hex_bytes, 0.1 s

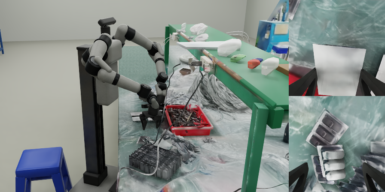R 34 748 1534, -13 99 7, 90 9 43, 80. L 73 770 1740, -24 91 -33, -35 24 91, 59. Camera 840, 0 34 94, 100 0 0

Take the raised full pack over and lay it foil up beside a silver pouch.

7D67F582A87D75C7E61AC7E5835813782787837654
